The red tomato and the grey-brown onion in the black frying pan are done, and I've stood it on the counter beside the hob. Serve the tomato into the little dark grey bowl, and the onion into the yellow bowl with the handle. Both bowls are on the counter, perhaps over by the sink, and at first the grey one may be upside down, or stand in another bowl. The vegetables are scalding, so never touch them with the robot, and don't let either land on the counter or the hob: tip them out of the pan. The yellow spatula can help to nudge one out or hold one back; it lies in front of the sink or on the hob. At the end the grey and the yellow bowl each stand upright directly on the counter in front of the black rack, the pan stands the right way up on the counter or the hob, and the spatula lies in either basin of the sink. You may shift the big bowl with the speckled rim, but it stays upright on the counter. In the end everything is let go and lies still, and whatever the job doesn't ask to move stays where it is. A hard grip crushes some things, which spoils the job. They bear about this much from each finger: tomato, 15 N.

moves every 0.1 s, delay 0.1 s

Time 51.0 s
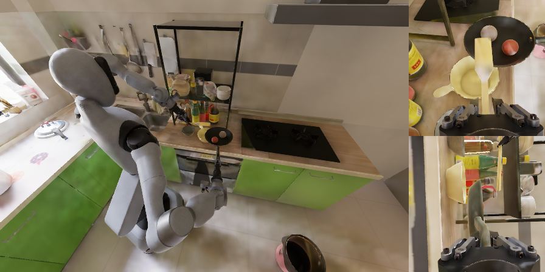C544 R524687402511498599500400498016e473626277 L475670460560580497495500400024e352574490

R489488500503499499490e499494498 L485500500501504501490
R486489500504498500490e498494498 L484501499501504501490
R486489500504498500490 L484501499501503501490
R486489500503498500490 L484500497500504501490e490486492
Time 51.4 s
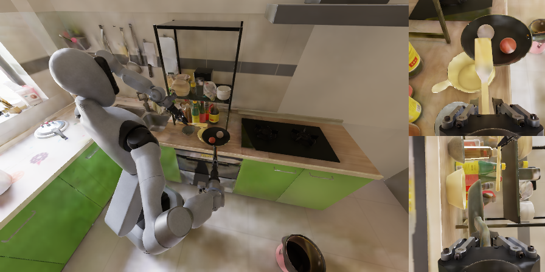C544 R519687401509497600499400497016e471624277 L470670460559580494490500400024e348569487

R486490500503499500490 L484500498500504500490e490484491
R487489500503499499490 L485500501501504500490
R489489501503499500490 L486501499500503501490
R490490501503498500490 L488500499500503501490
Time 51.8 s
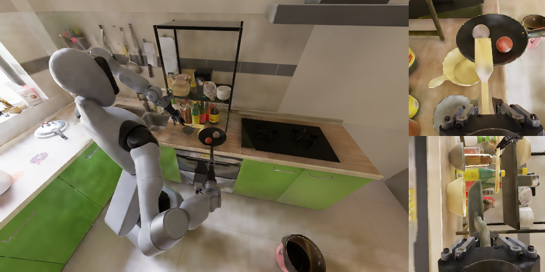C544 R513687400507498600500400498016e469623275 L464671459558581491484500401024e344566485

R491489501504498499490 L489500499e494489493
R491489501504499499490 L490500499500502500490e495487492
R492490501 L490500499500503500490
R492490501503499500490 L491500499
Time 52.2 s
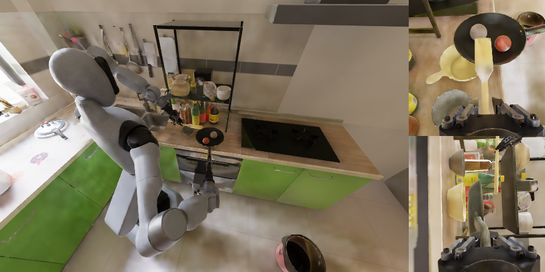C544 R509687399505497600499400497016e467622275 L460671458557581488480500402024e342563483

R493490501 L492500500500502500490
R494490501 L493499499e498491494
R495490501 L494499500e499490493
R495490502 L494499499501501501490
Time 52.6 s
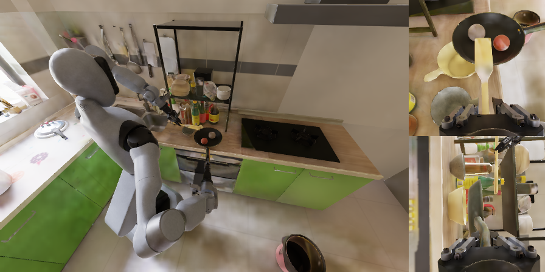C544 R506687399504497600499400497016e466621274 L457672458557581487478500402024e340562482

R495490502503499500490 L494500498500502501490
R495490502503499500490 L495500499
R495490502 L495500500500501500490
R496489502503499500490 L495499499
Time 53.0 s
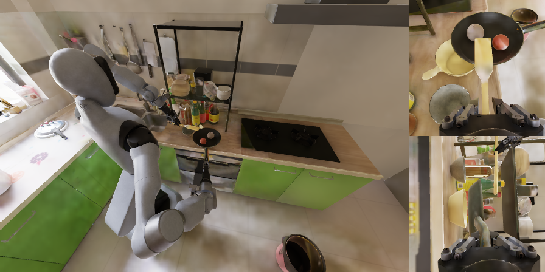C544 R504687398503497600499400497016e466621274 L455672458556582486476500403024e339561481

R496489502503499500490 L495499499500502500490
R496490502503499500490 L494499499e498494495
R495489502503499500490 L495499500e498493495
R495490502503500500490 L495500500500501500490
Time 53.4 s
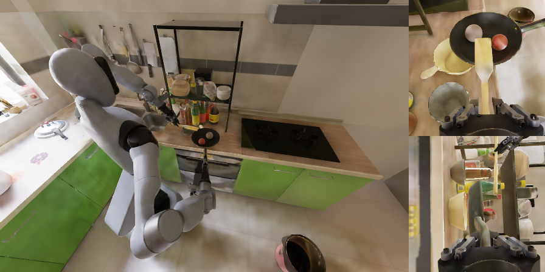C544 R502687398502498600500400498016e465620274 L453672458556582485474500403024e337560481

R495490502503500499490 L494500498
R498490502503500499490 L497499500
R499490502503500500490
R501490503504500500490
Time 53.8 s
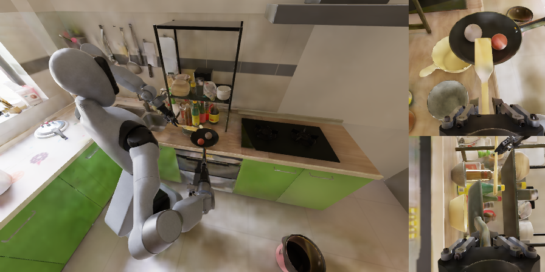C544 R501687398502498600499400498016e464620273 L451672457555582484473499404024e337559480

R501489503504500500490
R501490503503500500490
R501490503
R501492502
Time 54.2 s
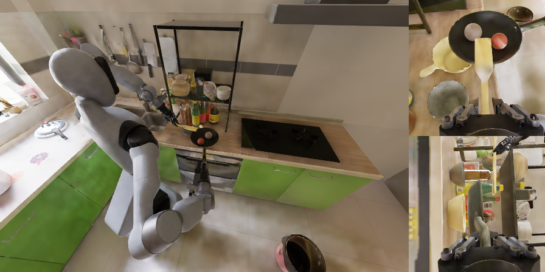C544 R501686398502496600499400496016e464620273 L452672457555582484473499404024e336559480

R500496501
R500498501
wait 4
L504503498501500502490
R501500500 L509507497502500505490
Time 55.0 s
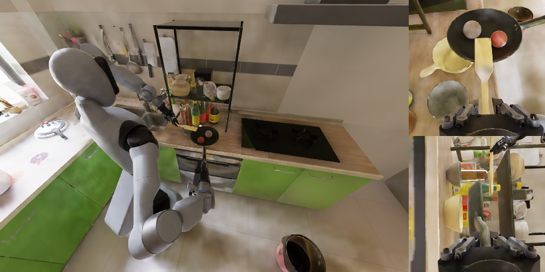C544 R501684398502495600500400495016e464620273 L452672457555582484473499404024e338559480

R502500500 L512509497502500506490
R502500500 L513509498502499505490
R502500499 L509506499501499503490
R502500499 L510505498501500502490e522491493
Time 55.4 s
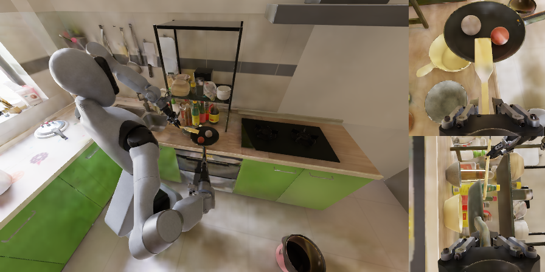C544 R501684398502495600500400495016e465620273 L456675456550586486473500404024e347557479

R502501499 L512505498e524491492
R502501500 L514505498501500502490
R502500500 L514504499
L512504498
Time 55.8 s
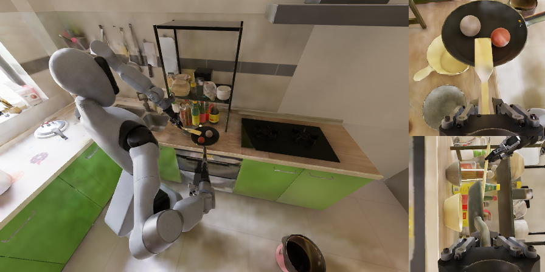C544 R502684398502495600500400495016e465620273 L460677454548587487473500404024e355555477

R502501500 L512504498
R502500500 L514504497
R502500500 L515504497
R502500499 L515504497
